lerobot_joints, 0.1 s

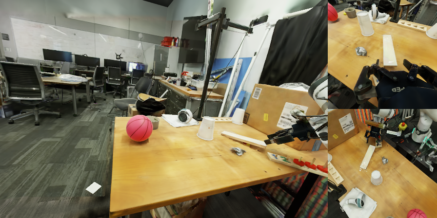R joints -18 -2 -9 -147 87 144 49, 492 -144 62, 65 36 -67, 48 -88 0, 81. Camera 91 535 330, 91 -30 -29, -28 -95 13
{"j1.pos": -17.9, "j2.pos": -1.8, "j3.pos": -8.7, "j4.pos": -147.4, "j5.pos": 86.9, "j6.pos": 143.7, "j7.pos": 48.8, "grip.pos": 100}

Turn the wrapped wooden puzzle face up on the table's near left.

{"j1.pos": -17.5, "j2.pos": 0.3, "j3.pos": -8.5, "j4.pos": -146.6, "j5.pos": 89.5, "j6.pos": 143.9, "j7.pos": 46.6, "grip.pos": 100}
